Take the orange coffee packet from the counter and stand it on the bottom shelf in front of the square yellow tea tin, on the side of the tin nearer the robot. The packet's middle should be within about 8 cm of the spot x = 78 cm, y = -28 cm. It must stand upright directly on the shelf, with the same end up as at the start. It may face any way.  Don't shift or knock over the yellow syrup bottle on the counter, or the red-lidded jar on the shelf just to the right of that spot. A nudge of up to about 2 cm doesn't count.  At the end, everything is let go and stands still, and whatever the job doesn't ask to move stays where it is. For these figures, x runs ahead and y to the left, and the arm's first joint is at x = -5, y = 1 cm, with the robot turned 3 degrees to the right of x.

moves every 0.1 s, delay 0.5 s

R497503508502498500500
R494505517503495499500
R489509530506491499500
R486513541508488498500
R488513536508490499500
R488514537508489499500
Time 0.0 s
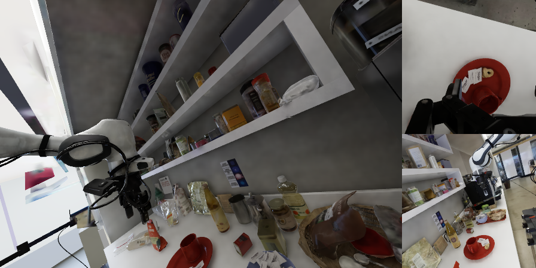C494 R424531364476596515421471554087e344437289

R488514539509488498500
R487515544510487498500
R490512534508490498500
R489512534508490499500
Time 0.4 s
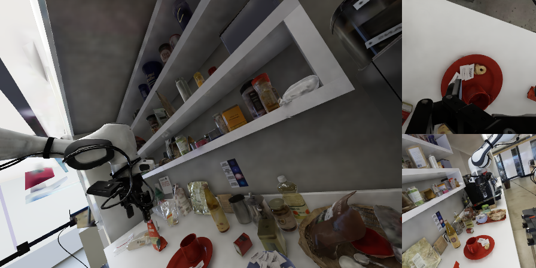C494 R421534373475595517416470545087e346437291

R489513536509489499500
R488514542511487498500
R491511534508490498500
R491512535508489498500
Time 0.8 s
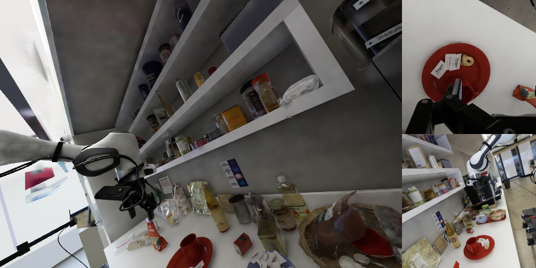C494 R417538384474594521411468533087e348437294

R491512539510488498500
R490513545511487499500
R494510536509490499500
R494511538509490499500
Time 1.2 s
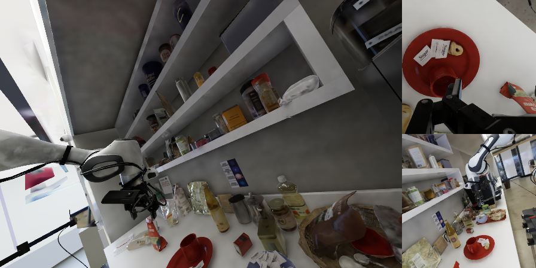C494 R412542394472593526408466520087e351437298

R494512541510489498500
R491513546511487498500
R489516549512486498500
R489518551512485498500
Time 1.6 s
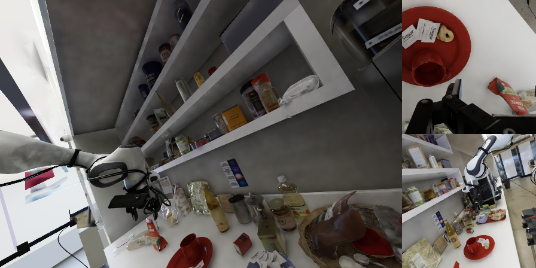C494 R408546403469590530406466507087e353438304

R491518550512486498500
R491518550513486498500
R491518550514486498500
R492517547513487497500
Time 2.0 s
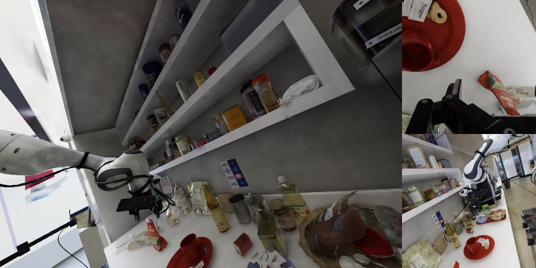C494 R404549414466588534406467493087e357439310

R492517547514486497500
R491517549514486497500
R493515544513487498500
R492517545515487497500
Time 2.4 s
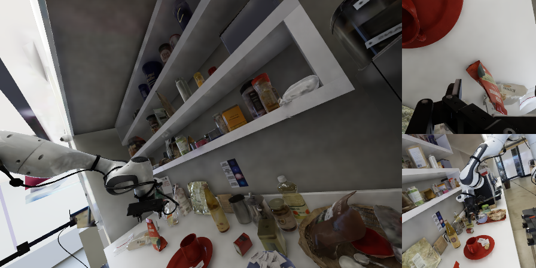C494 R399555427461584539408469476087e360442319

R492517544516487497500
R494514538514489497500
R496513534514489497500
R497511530514490497500
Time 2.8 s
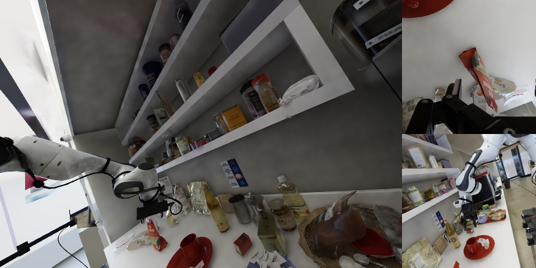C494 R395560439457579543412474460087e364446328

R498509527513491498500
R500507523511492498500
R500505520511493498500
R500503518510494499500
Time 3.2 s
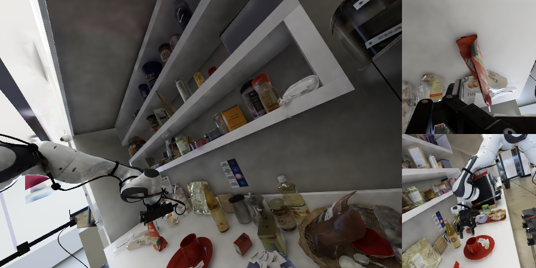C494 R391565448452575547418481446087e368451335

R500502515510494499500
R499502514509494499500
R500500511508495499500
R499500511508495500500
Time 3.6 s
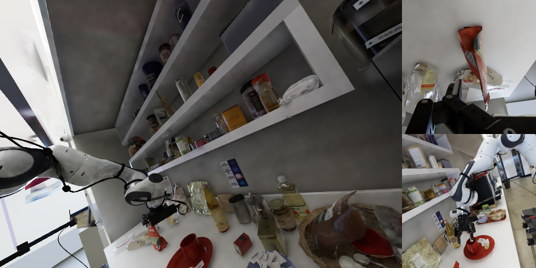C494 R389569454450571549423489437087e370455339

R498500510509494500500
R499499509508495500500
R500498507506497501500
R501496505504498501500
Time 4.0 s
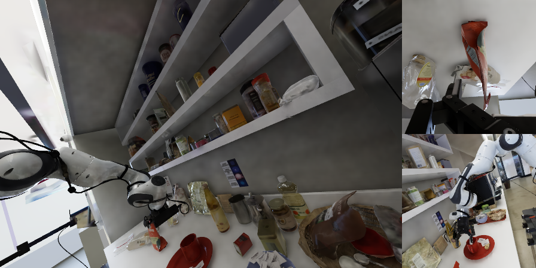C494 R388571457448568551426494433087e372457341

R500495504504499501500
R500494504504499501500
R500494504503499501500
R501495503
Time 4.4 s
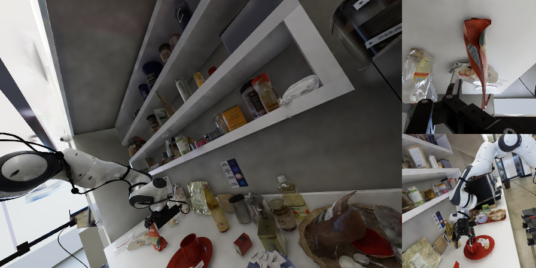C494 R388572458447567552429498430087e373458342

R500497502
hold
hold
hold
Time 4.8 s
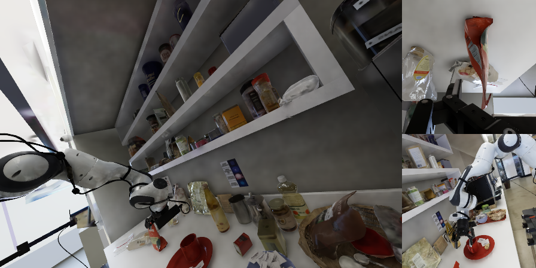C494 R388571459447566553429500429087e373459342

hold
hold
hold
hold
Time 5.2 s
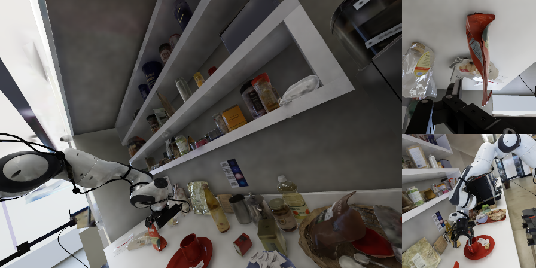C494 R388570459446565554430500429087e374459342

R494506506
R487514513
R479523521
R476530526
R478532527
R479533529500502497500
R480533529500503497500
R483531528500503497500
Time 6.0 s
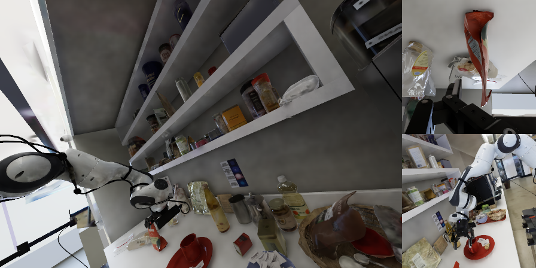C494 R384572461444563553430499428087e374461344

R490523520500502497500
R492520518500502497500
R495517516500502497500
R494516516500502496500
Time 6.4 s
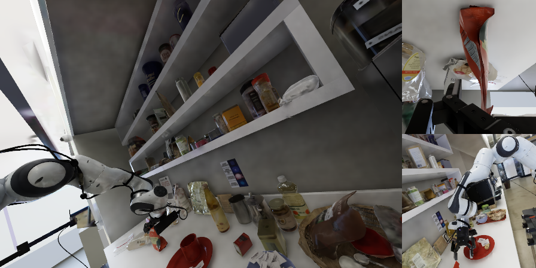C494 R376581468443563554430498428087e374466350

R494515514499502496500
R494514513499501496500
R495512511499502496500
R497511510499502497500
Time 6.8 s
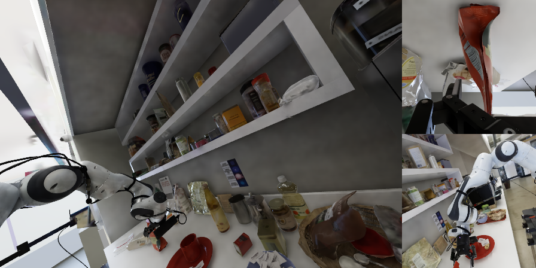C494 R372587473443562554430498429087e374471355

R497511509499502497500
R498511509499502497500
R498510508499502497500
R499508506499502496460
